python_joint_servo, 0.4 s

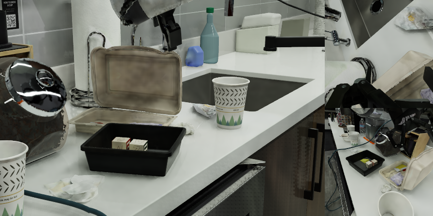R joints 1 42 -61 -100 18 161 -88, 648 471 217, 71 7 -70, -57 -52 -63, 78. Camera -592 232 366, 95 19 -25, 19 -98 0
arm.servo_j([0.019, 0.729, -1.061, -1.741, 0.312, 2.809, -1.532])
arm.gripper.move(0.078)

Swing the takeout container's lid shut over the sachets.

arm.servo_j([-0.179, 0.705, -0.876, -1.546, 0.514, 2.577, -1.430])
